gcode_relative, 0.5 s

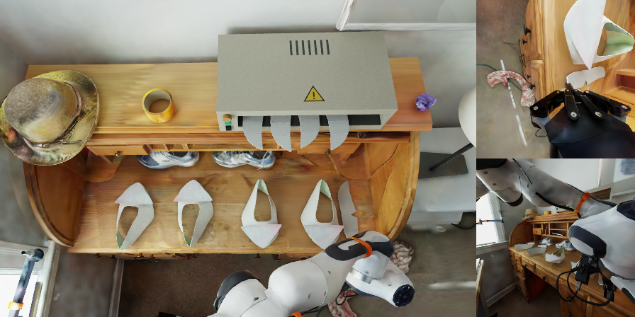R 522 -532 171, 49 13 -86, 85 14 50, 3. Camera 335 -145 1435, 34 8 -94, 16 -99 -2

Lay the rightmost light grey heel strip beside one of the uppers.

G91 G1 X0.0 Y0.0 Z0.0 A0.0 B0.0 C0.0 S0.0
